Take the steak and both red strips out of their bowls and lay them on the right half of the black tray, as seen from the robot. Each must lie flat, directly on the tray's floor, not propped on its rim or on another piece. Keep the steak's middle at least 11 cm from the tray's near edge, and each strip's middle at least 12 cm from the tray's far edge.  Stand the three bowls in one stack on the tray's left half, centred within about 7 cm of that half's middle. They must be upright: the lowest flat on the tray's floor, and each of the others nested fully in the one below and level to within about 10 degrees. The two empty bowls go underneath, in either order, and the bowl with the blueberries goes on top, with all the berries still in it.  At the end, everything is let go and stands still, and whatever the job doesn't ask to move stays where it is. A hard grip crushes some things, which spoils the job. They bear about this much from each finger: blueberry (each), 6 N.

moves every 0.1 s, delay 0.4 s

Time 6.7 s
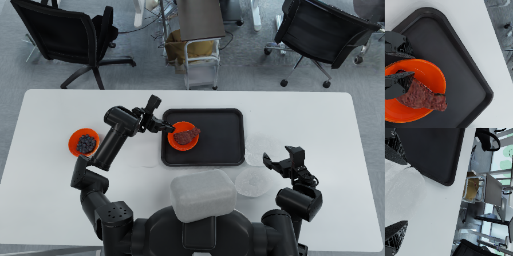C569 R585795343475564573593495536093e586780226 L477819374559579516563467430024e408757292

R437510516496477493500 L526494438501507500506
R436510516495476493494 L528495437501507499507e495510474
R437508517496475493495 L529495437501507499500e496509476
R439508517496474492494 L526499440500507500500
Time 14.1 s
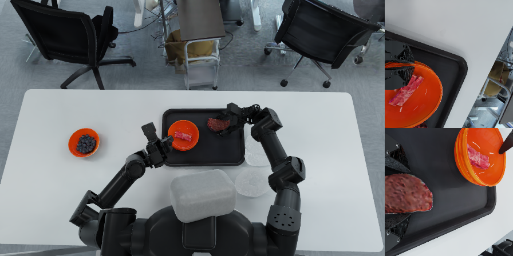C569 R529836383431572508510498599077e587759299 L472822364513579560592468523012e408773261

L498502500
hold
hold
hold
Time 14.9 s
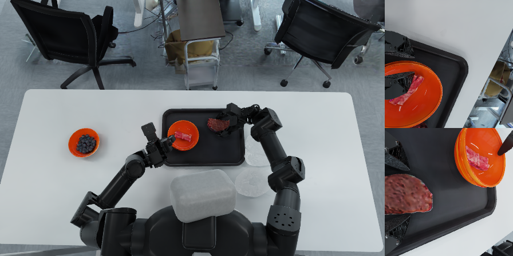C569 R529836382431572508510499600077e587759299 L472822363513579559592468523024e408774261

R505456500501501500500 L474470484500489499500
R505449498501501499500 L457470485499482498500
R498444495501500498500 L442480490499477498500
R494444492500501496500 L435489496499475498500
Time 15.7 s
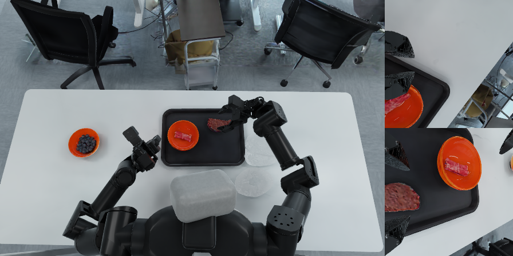C569 R528808379435576508513500599077e597756296 L444810357492581558575466558024e404771249

R441508465499502489485 L433500479498477498500
R441509467499502489489 L435500476499478499500
R455515478499501492491 L436501472499479499500
R468520489500500495495 L437501469498480498500
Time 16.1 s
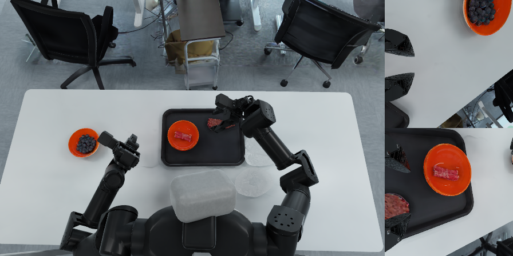C569 R516807372446584510518500598066e592757298 L420809353477583552553466578029e403770241

R490516497500501497500 L437503469498481498505e494489481
R497506497 L437506471499480499505e494489485
R502501501 L450511481499484499500
R502501501 L464515490499489499500
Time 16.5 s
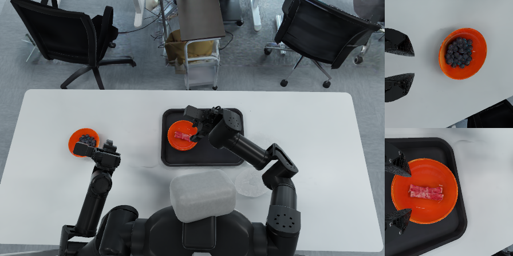C569 R497813364457590511520498598055e580758302 L394810343465584541527467590029e403768233

R502501501 L482509497499494499500
R502501501 L495503499
hold
hold
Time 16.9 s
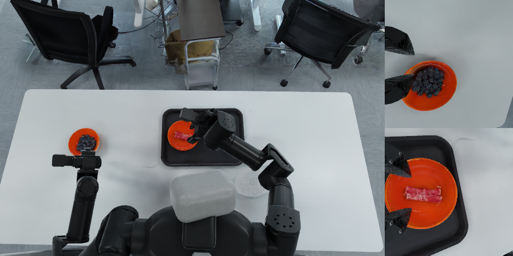C569 R496814363457590510520499598054e577759302 L373814335458585531506468595034e401766229

hold
R493513502500505500500 L495510504
R486527505500510500500 L489520508
R480535500498507501500 L486525509500500500495
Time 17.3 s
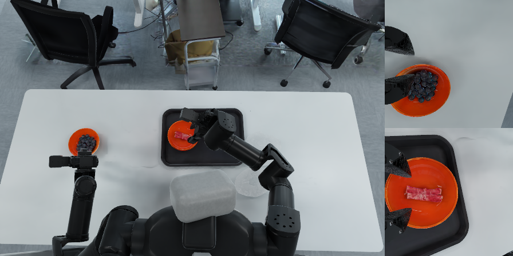C569 R496814363457590510520498598054e576760301 L371815335458586530504468595034e401766230

R481536501498505501500 L486526509500500501495
R488526501499503500500 L490520506500500501494
R491515498 L494513504e494496506
R495505500500500500460 L497505503500501500471e493495503
R497501499500500500460e501497503 L498501501499501500473
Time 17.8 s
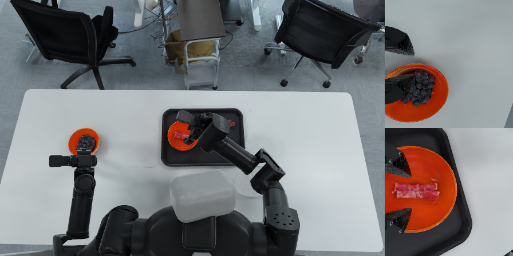C569 R491827366459590515531498595054e569764299 L366824338458585531503467595031e401767233

R498499500500500500460e502497503 L500501500499500500482
R501499501500500500471
R500499500500500500471
R499500499500500500471
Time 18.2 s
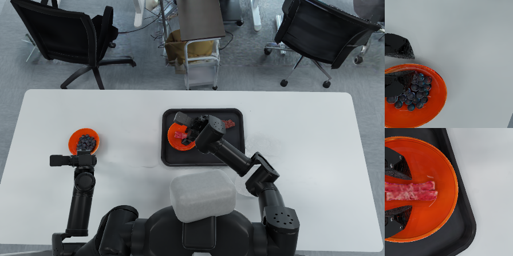C569 R488831366459590515532499595030e566765297 L365827340458585531503468595004e400767234

R499482499 L500483500
R499465499 L500465500
R497454503501499501473 L498453504
R499455502501499501472 L497451504
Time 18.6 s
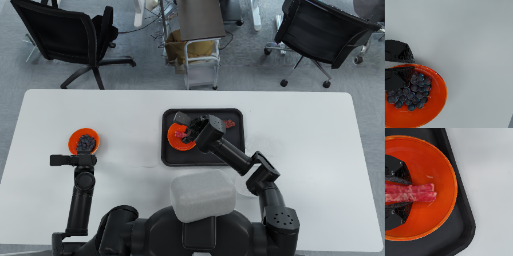C569 R489830366459590515532499595029e567764299 L365827339458586530503469595004e399766235

R500473503501499500472 L498470503
R499491503 L498487504e494493499
L501498501e496495498
L500497502
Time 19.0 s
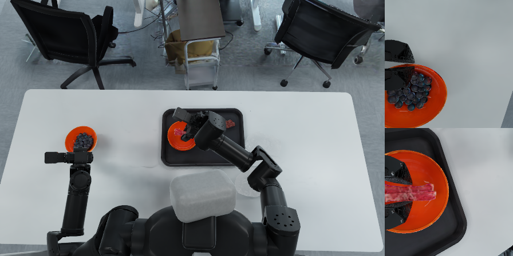C569 R488815366458590514532500595028e567761302 L365813339459586529503470595004e397764235

L500497502
L500497502
L500497502
hold
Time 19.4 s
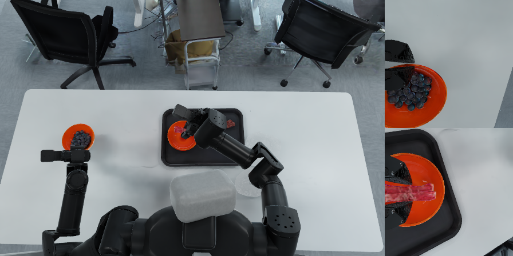C569 R489813366459590515531499595028e568759304 L365811339458586529503469595004e395762235

hold
hold
hold
hold
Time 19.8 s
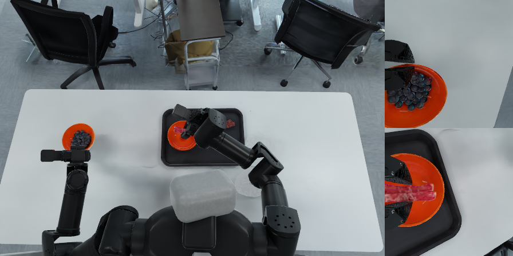C569 R489813366458590515531499595029e571759303 L366809340458585531504468595004e395761235

R513500496 L515498506500506500497
R525500493500498500490 L529495512500511500497
R540503490500498500490 L546493517500516500497
R546502489500497500490 L555492520500519500497e488488508
R549502488500497500490 L560492522500521500497e485485512
R548501488501497500490 L558493520499520500497
R548502487 L560495518499519500497
R548502487500498500490 L560494517500519500497
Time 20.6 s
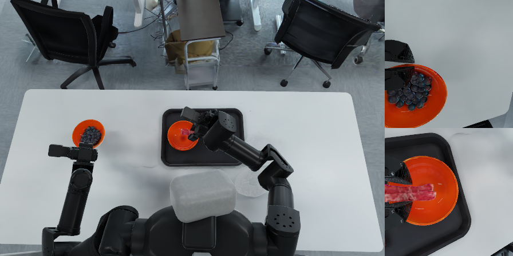C569 R504813361458590512527499596028e584760299 L384806347467585540526467591004e392759238

R546508488500498500490 L562495514500519500497e492492524
R545515488500498499490 L562495513500517500497e494493528
R536529489 L563497509500517500497
R528538492 L564499507500516500497
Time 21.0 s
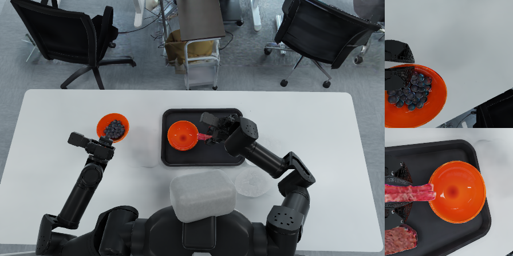C569 R523814356457590511523499597029e600759290 L409803354479586547550468581004e389756245

R518543493499500500490 L564500504500515500497
R512543496 L566501502500515500497e515515527
R506528498 L566506501500514500497e518515527
R502514498 L566510500499514499497
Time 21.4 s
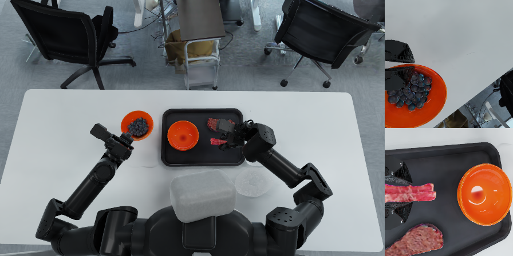C569 R535826352457590511520498598029e608760281 L434802358490585551567468567004e391758256

R500504501500500500517 L561521499499513499497
R500503500500500500517 L554529501500512500497
R500501500500500500515 L538536499499508500497
R500501500500500500507 L522537499499505500497
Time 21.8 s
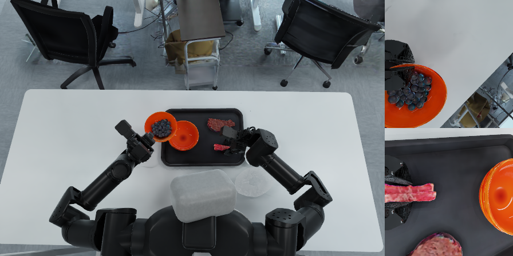C569 R537835352457590510521499598029e609762277 L457804358499585552577468554004e397763263

L509526498
L503515496
L501506499499500500521
L501505499499500500521
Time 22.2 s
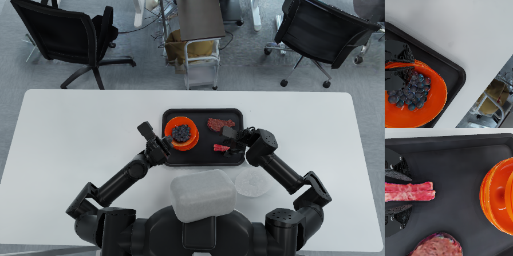C569 R538836352457590510521499598045e608763277 L473817358506585553584467544004e405770267

L501503499499500500517
L501503498499500500507e498498503
L501503498
L500503499
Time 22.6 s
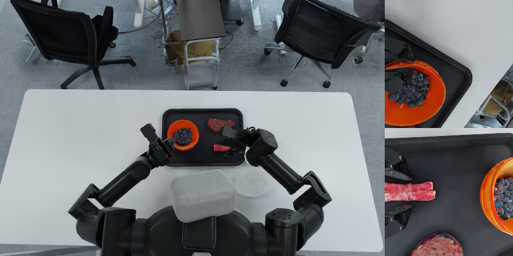C569 R537836352457590510521499598045e608763277 L473819358506585552584467544018e406770267

hold
hold
hold
hold
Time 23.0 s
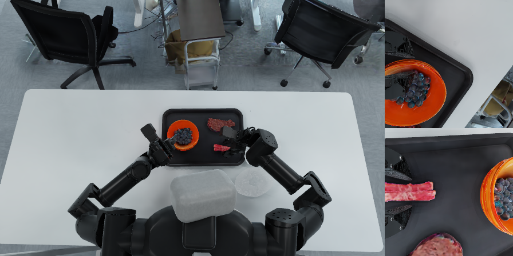C569 R538836352457590510521499598045e608763277 L473820358506585552584468544024e406770267

hold
R502483499 L496488494
R504466499 L493477488
R511444501 L479468484501500500514
